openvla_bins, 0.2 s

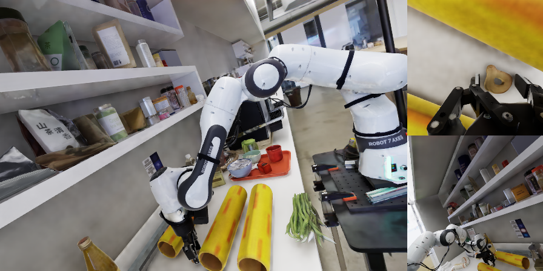R -23 433 713, 37 91 21, 1 22 -98, 61. Camera 543, -37 -91 -20

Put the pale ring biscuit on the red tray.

128 128 128 128 128 128 173
